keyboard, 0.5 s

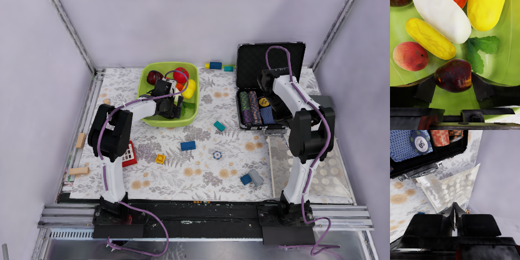R 356 807 495, 57 82 -4, 82 -58 -5, 2. L -141 917 642, 13 80 59, 98 1 -22, 89. Camera 950, -2 86 51, 100 2 0

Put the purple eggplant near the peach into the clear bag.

R> x2 L> f1
